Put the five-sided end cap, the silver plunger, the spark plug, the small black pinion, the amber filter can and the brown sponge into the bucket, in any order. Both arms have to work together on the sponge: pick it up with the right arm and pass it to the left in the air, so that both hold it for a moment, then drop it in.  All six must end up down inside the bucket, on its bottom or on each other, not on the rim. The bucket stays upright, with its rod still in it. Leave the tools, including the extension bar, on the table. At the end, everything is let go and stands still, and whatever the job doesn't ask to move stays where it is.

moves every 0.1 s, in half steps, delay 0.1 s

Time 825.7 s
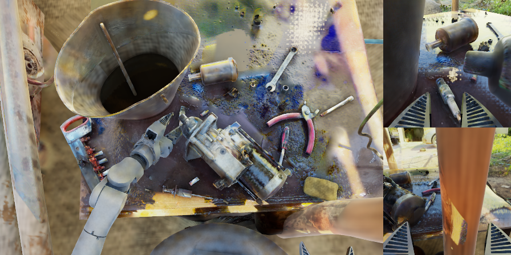C571 R584749249510535593599502488119e546679098 L483777355543553573586501449050e410725216

L512506514
L505502509498498499460
L503498502498500499460
L504500498498500499469
L502502497500500500482
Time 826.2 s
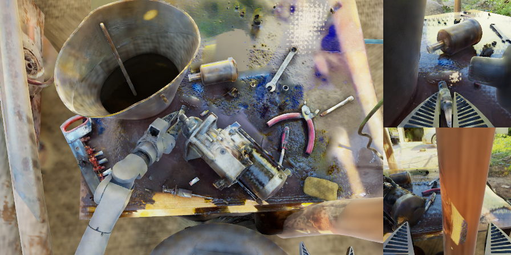C571 R584749249510535593599502488119e546679098 L484777357542553574586501450019e412725218

L502502497500500500482
L502502497498500499482
L484486482498504499490
L468472467499506502490
L450454453499508504490
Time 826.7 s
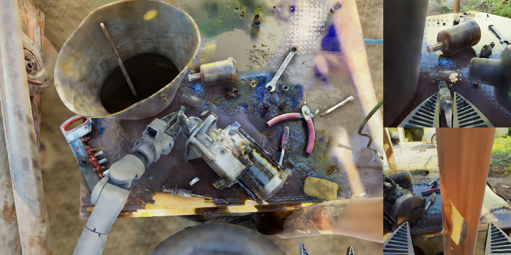C571 R584749249510535593599502488119e546679098 L482775355543553573586500449019e410724217

L447442441498510503490
L465466460499506502490
L492500481
L503506492
hold
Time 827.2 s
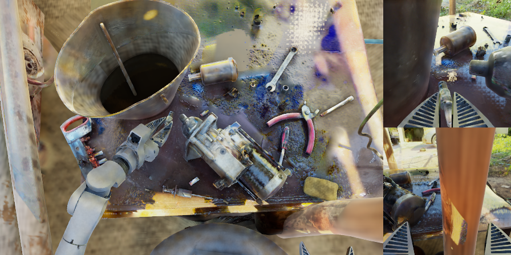C571 R584749249510535593599502488119e546679098 L474767347546554571584501445019e402719210

hold
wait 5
L490478490
L480456480499504502490
L476436466499506504490
L477422461499508504490
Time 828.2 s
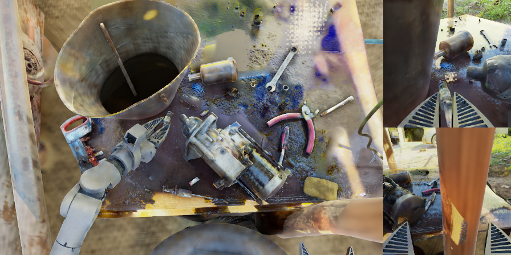C571 R584749249510535593599502488119e546679098 L472760345547553570583501444019e400716209

L498412463498510503490
L515406468498510503490
L530396478502512501490
L536394483504512501490
L536392493504510501490
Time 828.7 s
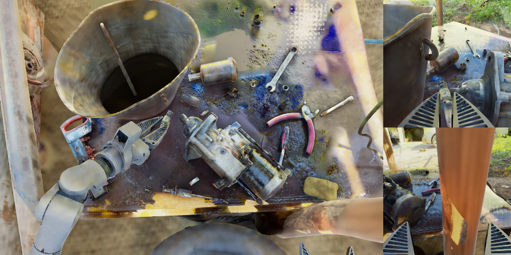C571 R584749249510535593599502488119e546679098 L475736336553554565577502436019e395708210

L534388502504510501490e490442551
L526384518506508502490e488426554
L506384535508504503490
L490390558506500502490
L480398574
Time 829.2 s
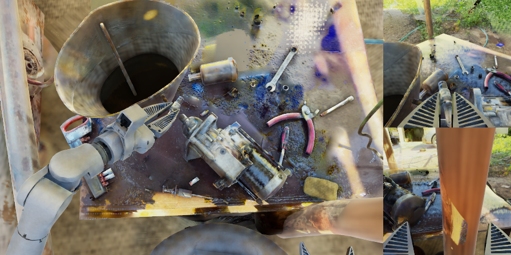C571 R584749249510535593599502488119e546679098 L483711338558553562571504430019e394695222

L468426579e497410539
L457452581503492502490e497418526
L454466578502490504490
L460486573499492504490
L464506568498494506490
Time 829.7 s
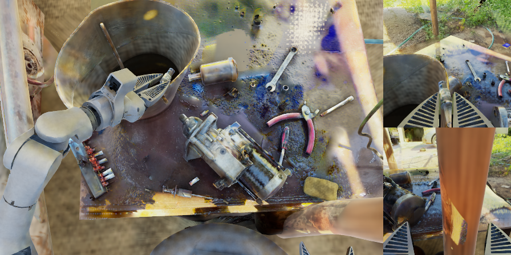C571 R584749249510535593599502488119e546679098 L476703357554556563574504432018e396678234

L468516564496494505490
L481502541
L486514534499496504490
L482542539495494506490e514480524
L478550547492494507490e519478530
